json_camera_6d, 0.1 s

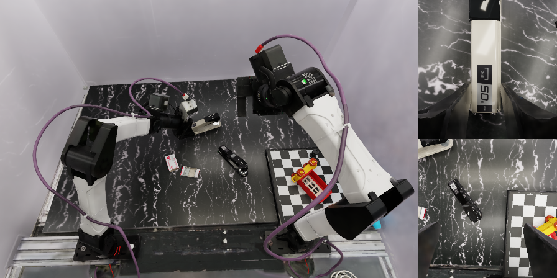R 147 -86 676, -1 -15 99, 100 -6 0, 92. L -71 -39 963, 77 3 63, 41 75 -53, 34. Camera 835, -2 -55 -84
{"right": {"position": [0.147, -0.086, 0.676], "rotation": [-0.057, -0.987, -0.148, 0.998, -0.057, 0.000], "gripper": 0.092}, "left": {"position": [-0.071, -0.039, 0.963], "rotation": [0.488, -0.664, -0.566, 0.407, 0.747, -0.525], "gripper": 0.034}}

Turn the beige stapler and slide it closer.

{"right": {"position": [0.147, -0.086, 0.676], "rotation": [-0.057, -0.987, -0.148, 0.998, -0.057, 0.000], "gripper": 0.092}, "left": {"position": [-0.068, -0.058, 0.963], "rotation": [0.493, -0.533, -0.687, 0.111, 0.822, -0.558], "gripper": 0.000}}
